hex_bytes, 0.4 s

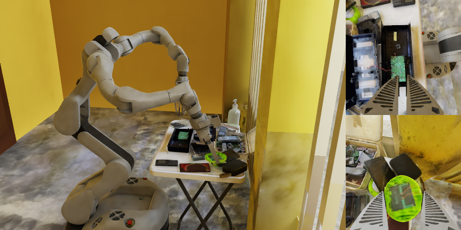R 215 758 1474, 42 91 2, 6 -1 -100, 97. L 49 693 1908, -4 98 -21, -98 1 21, 18. Camera 843, 0 34 94, 100 0 0

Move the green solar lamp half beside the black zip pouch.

B1E8B19C86EC7F7A5238A800800800800800800D7C
